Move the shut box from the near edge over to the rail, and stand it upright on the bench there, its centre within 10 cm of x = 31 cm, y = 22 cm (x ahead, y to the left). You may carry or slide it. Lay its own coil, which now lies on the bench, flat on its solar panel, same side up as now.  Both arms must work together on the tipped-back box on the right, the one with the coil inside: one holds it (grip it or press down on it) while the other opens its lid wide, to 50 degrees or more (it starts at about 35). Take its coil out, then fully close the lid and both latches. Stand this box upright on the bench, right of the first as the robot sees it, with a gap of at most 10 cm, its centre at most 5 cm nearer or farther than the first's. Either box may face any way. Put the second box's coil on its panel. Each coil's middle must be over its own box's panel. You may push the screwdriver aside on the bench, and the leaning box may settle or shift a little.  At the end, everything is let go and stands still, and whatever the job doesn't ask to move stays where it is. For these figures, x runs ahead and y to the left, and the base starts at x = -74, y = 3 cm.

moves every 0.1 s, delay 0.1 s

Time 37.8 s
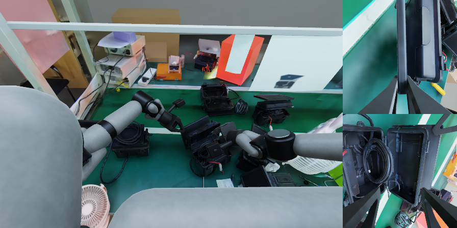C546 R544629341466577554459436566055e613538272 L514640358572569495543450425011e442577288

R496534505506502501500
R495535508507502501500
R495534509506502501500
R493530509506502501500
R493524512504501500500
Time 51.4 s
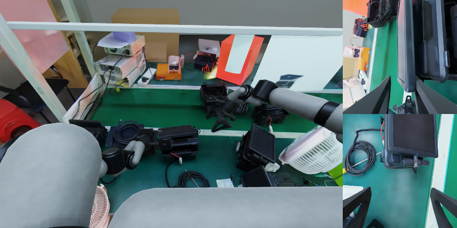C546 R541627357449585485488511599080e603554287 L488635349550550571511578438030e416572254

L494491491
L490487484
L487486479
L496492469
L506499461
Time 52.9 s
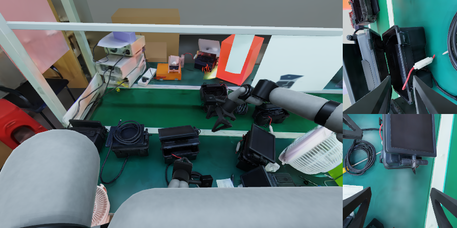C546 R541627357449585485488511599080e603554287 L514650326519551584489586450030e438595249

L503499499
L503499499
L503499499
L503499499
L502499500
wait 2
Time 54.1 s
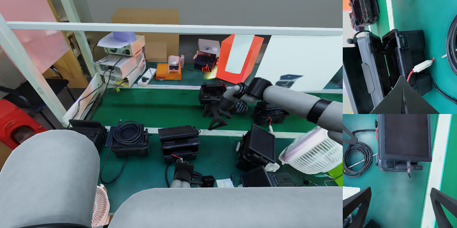C546 R536627360452587486487510599080e600555290 L516650326520551584489586450000e439596249

R452504509501496494500
R465510507501498496500
R479519502
R496523494
R502523487
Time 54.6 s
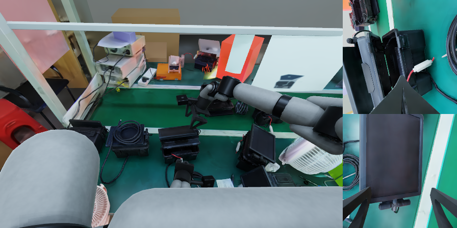C546 R519631363459590485484509598080e588559298 L515650326519551584489586450000e439596249

R503519484
R504517484
R504516484
R503516484
R502513488
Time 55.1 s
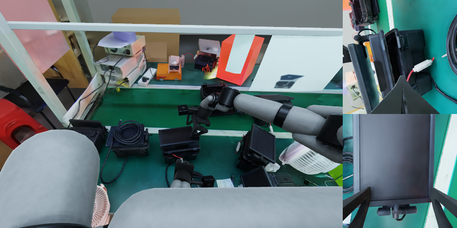C546 R520639357459590485484510598080e590562296 L516650326520551584489586450000e439596249

R502510490
R501506493
R501504495
R503498496500499500511
R505494497500499500511
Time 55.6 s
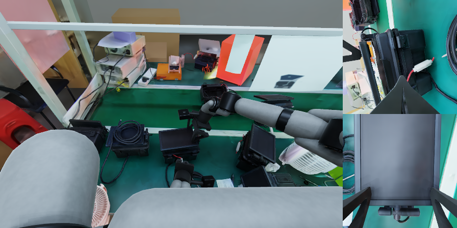C546 R521642354459590485484510598082e591563294 L516650326520551584489586450000e439596249

R514493500498500501506
R520493503497501503500
R524496505497501505500
R527500506497502505500
R520503502497501503500
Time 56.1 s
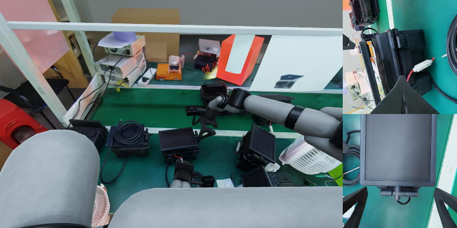C546 R529638356456588483484511598089e594560293 L516650326520551584489586450000e439596249

R512504498497500502500
R504502497
R501500498
R499501497
R499501497
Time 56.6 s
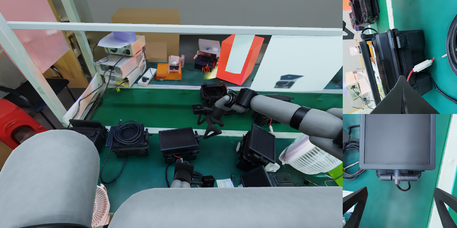C546 R533639357454587481484513598089e596560292 L516650326519551584489586450000e439596249

R499501497
R499501497
R500501498
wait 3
R499502499
R498503499
R496507498502501501500
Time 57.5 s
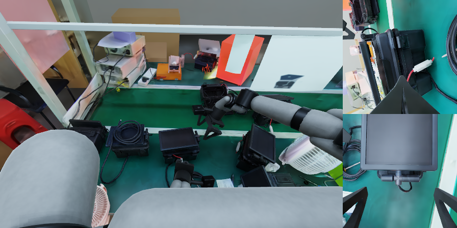C546 R533639356453586480484514598089e596561292 L516650326519551584489586450000e439596249

R494510497
R493513495
R492514496
R493513498
R491512499
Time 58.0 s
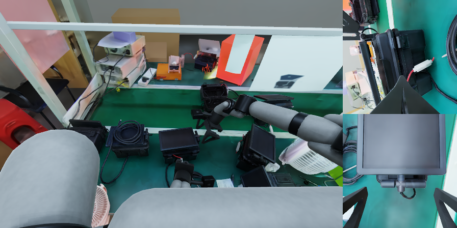C546 R532644354452586481485513598089e595563291 L516650326519551584489586450000e439596249

R494509500
R496506500
R497503501502500500460
R499502501502500500460
R499502500501499499460
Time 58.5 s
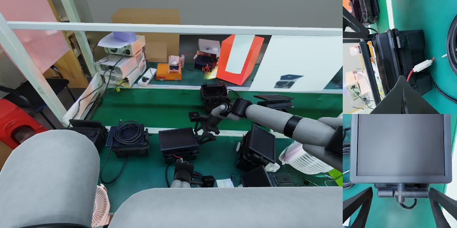C546 R530647354452586482485512598068e594565291 L516650326519551584489586450000e439596249

R499501501500499499460
R499501500500499499460
R500501500501500500460
R500502500
R500502499502500500490
R500503498505500500490
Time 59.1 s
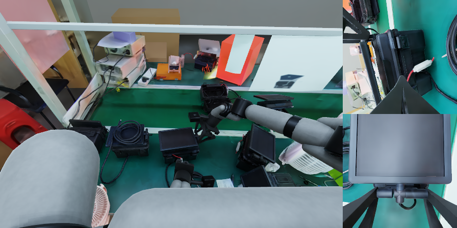C546 R529647354452586483485511598060e594565291 L516650326520551584489586450000e439596249

R500505497506500501490
R501505496506500501490
R501505496507500501490
R501506497506501501490
R502507497504501500490
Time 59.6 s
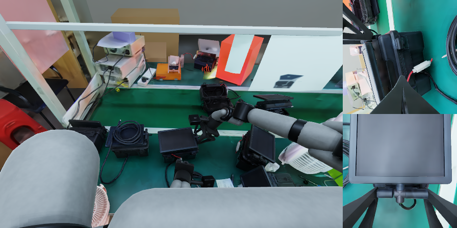C546 R529648354450586491484501599060e597565289 L516650326520551584489586450000e439596249

R502507497
R501506497
R501506497
R501506497
R501506497
R501506497
R502506497
R502506497
R501506497 L504503501
R501506497 L508506503
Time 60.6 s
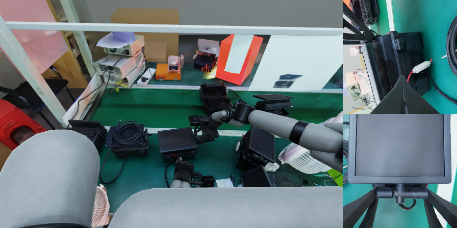C546 R529648354450586494484498599059e597565288 L515650326519551584489586450000e440596250

R502506497 L518512507
R502506497 L526516510
R501506497 L527516514
R501506497 L524514517
R501506497 L514507520
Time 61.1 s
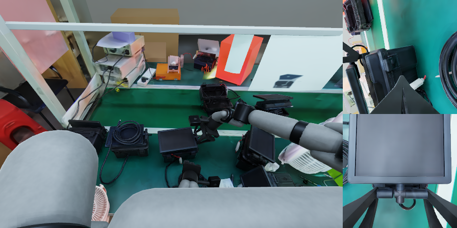C546 R529648354450586494484498599059e597565288 L524659330519552583488585449000e449601252

R502506497 L505503521
R502506497 L500497519
R502506497 L499491518
R501506497 L500491515
R501506497 L500495513
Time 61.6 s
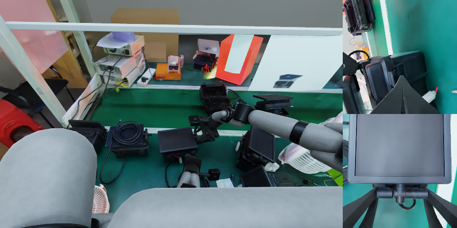C546 R529648354450586494484498599059e597565288 L525660337519552583488586450000e453602255

R501506496 L500494513
R502506496 L499494513
R501506496 L500494506
R501506495 L501493500
R501506495 L503495488
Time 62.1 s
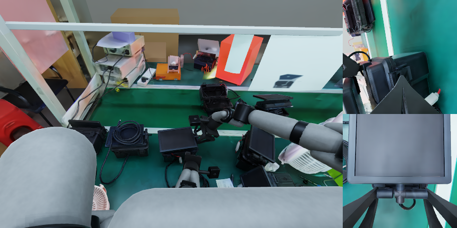C546 R529648354450586495484497599059e597566288 L525660339520552583488585449000e452601256

R502506495 L504495478
R501506495 L495498474
R501506495 L484503473
R501506495 L465503483
R502506495 L457503488
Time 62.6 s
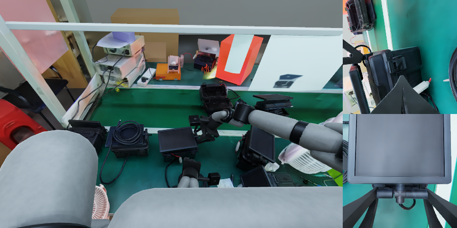C546 R529648354450586495484497599059e597566288 L522657331519551584489586450000e448600251

R502506495 L452504490
R501506495 L450505492
R501505495 L461504497
R502506495 L469505501
R501506495 L483502511
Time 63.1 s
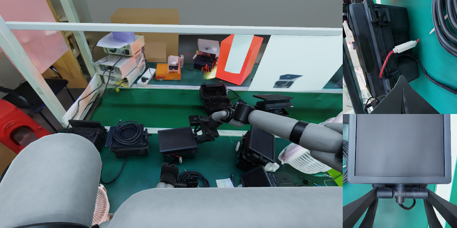C546 R529648354450586495484497599059e597566288 L501660327519552583489586449000e434593247

R501505495 L493501516
R501505495 L499497516
R501505495 L499492517
R501506495 L500493515
R501506495 L500495514
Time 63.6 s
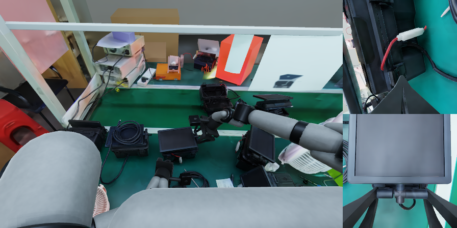C546 R529648354450586495485497599059e597566288 L497660333519552583488586450000e432591249

R501506495 L500495512
R501506495 L500494512
R502506494 L501494504
R502506494 L502493497
R501506494 L504491484499500500500e495498490
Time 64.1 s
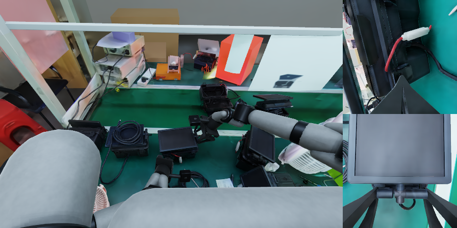C546 R529648355450587495485497599059e597566288 L497659335520552583489585449000e431591249

R501505494 L507486475499501500500e492495487
R501505494 L511484465493505503500
R501505494 L513483462489507506500
R501505494 L511475473491507506500
R501505495 L508474481493506505500
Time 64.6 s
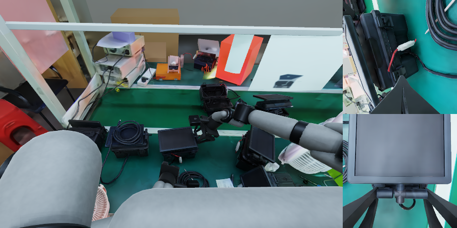C546 R529648355450587495485497599059e597566288 L503651321523561576482579442000e427586247

R501505494 L504482486495505504500
R501505494 L504489489496503503500
R501505495 L500495496498501502500
R501505494 L499499499e499496505
R501505494 L499499500e499496505
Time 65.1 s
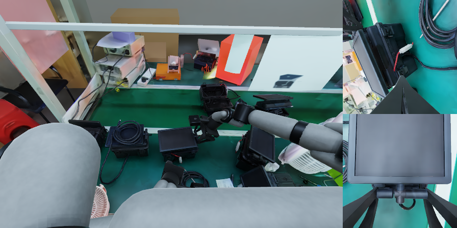C546 R529648355450587495485497599059e597566288 L506644315524567570475574438000e424581250

R501505495
R501505494
R501505494
R501505495
R501505494
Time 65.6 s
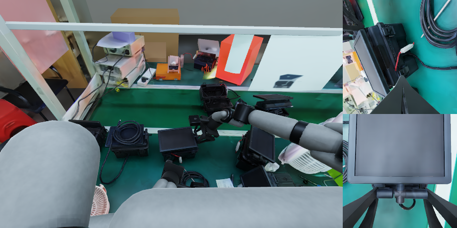C546 R529648355450587495485497599059e597566288 L506643316524567570475574438000e423580252

R501505495
R501505495
R501505495
R501505495 L501503499497501501540
R501505495 L503505497494502502540
R500505496497500500490 L507512492486505504531
R500504496497500500490 L512517488480508505510
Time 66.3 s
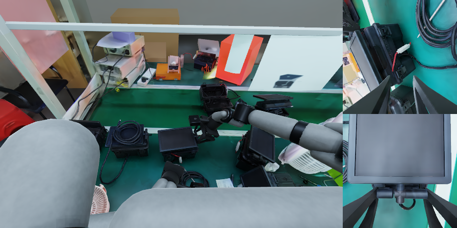C546 R529648355450586495485497599059e597566288 L505645314523572565472569434034e423579253

R502504498497500499490 L516519487475510506500
R502503498497500499490 L518520487472511507500
R501503499496500499490 L517521487472511507500e513500530
R501502499497501499490 L516519490474510507500e517503529
R500501499 L514518496480508505500
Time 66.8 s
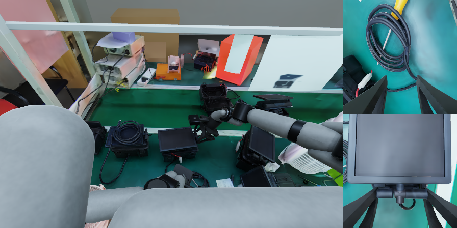C546 R529648355451587493484499599059e596566289 L512657304522596519453528416039e426578263

R500501499498500499490 L515518497485506503500
L511520496492504502500
L509520498497502500500
L508518500
L507517500
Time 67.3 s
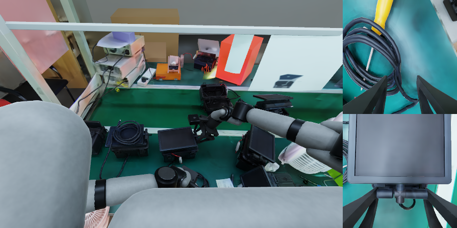C546 R529648355451587492484500599059e596566289 L516668303518598500445510417039e433582269

L508510501
L506506502
L505502503
L504501502
L504499502
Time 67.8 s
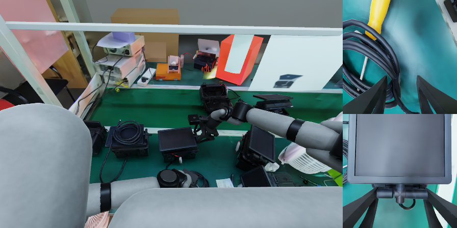C546 R529648355451587491484501599059e596566289 L517672302518598500446510417039e435585268

L503499502
L503499502
L503499501
L502500500
hold
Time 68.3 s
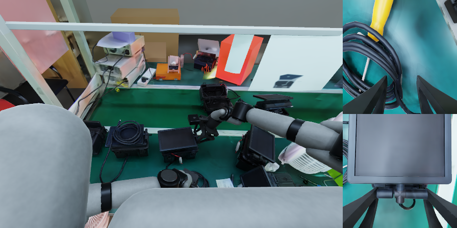C546 R529648355451587491484501599059e595566289 L518672302519598500446510417039e435585268

hold
hold
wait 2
L500500501500500500461
L500500500500500500461
L500500500500500500476
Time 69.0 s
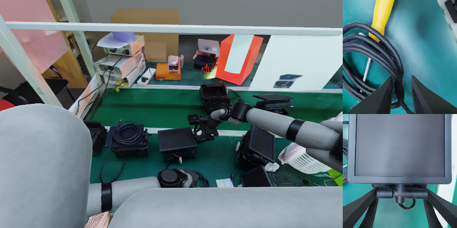C546 R529648355451587491484501599059e595566289 L518672303519598500446511417019e436585268

L500500498499500500488
L500500498499500501489
L500500498500500501489
L500494500
L499489500
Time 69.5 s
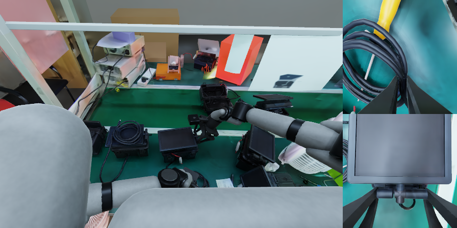C546 R529648355451587491484501599059e595566289 L518671304519598501446511417011e435585268

L499477498
L498466500
L497456501
L497451501
L494454505
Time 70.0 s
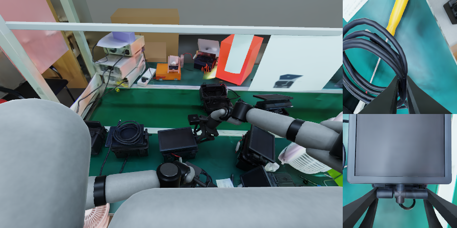C546 R529648355451587491484501599059e595566289 L519656303519598501446511416011e432580270

L492459511
L486470519502502501490
L484478523504504501490e488472509
L478486534506504501490e488472509
L477491540507505501490
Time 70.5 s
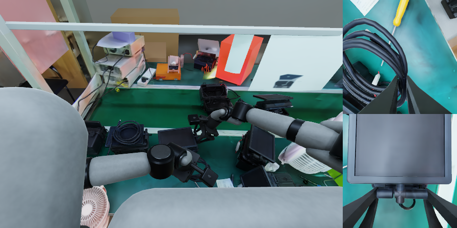C546 R529648355451587491484501599059e595566289 L514641309519598502442512419011e426569274

L475494544507505501490
L474496542506505501490
L475496542507505501490
L475495543507505501490
L476495541506504501490
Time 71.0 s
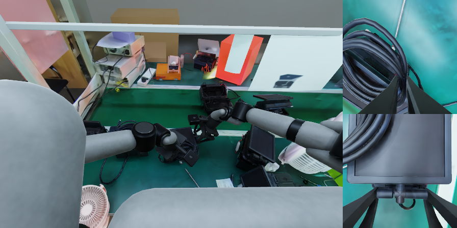C546 R529648355451587491484501599059e595566289 L503639329518598510434519427011e422561276

L476495541507504501490
L478499537507502501490
L485502527505501501490
L496508509
L501509506
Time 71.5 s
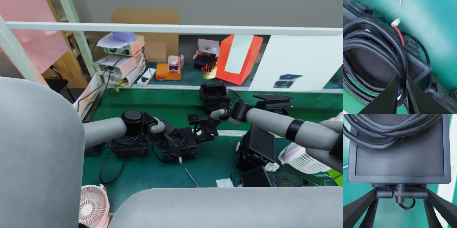C546 R528648355451587491484501599059e595566289 L493641342517597514430522432011e422559277

L502506505
L501504503
L500501503
L500500503
L500500503
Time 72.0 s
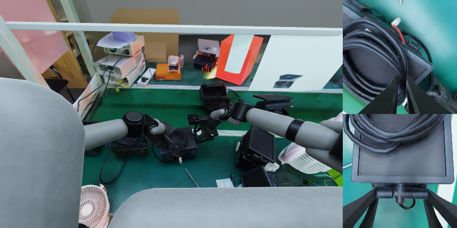C546 R528648355451587491484501599059e595566289 L494643343517597515430523433011e423560278

L500500503
L500500503
L500500503
L500500503
L500500503
L500500503501500500530
L500500503501500500530
L500499502501500500524
L501499500500500500505
hold
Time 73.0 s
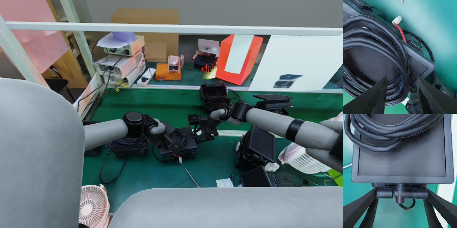C546 R528648355451587491484501599059e595566289 L493643343517597516430523433039e423561278

hold
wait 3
R500500500500500500531 L499498500
R500500500500500500531 L499495499
R500499500500500500527 L497488498
R502495505501501500507 L496481497
